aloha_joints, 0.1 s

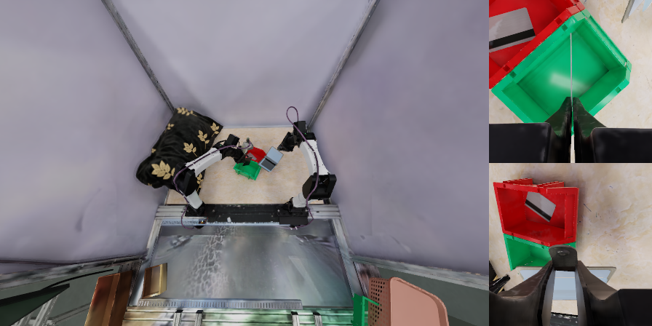R joints 2 88 85 -54 -13 35, 363 -234 229, 51 25 -82, -36 -80 -48, 20. L joints -36 99 79 -34 25 20, 307 7 157, 18 -65 -73, -91 -39 12, 1. Camera -165 -26 972, 49 3 -87, 0 -100 -4
[-0.631, 1.724, 1.375, -0.587, 0.433, 0.348, 0.01, 0.029, 1.532, 1.481, -0.940, -0.231, 0.618, 0.24]

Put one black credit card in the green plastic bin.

[-0.618, 1.773, 1.280, -0.503, 0.427, 0.392, 0.00, 0.029, 1.532, 1.481, -0.940, -0.231, 0.618, 0.18]
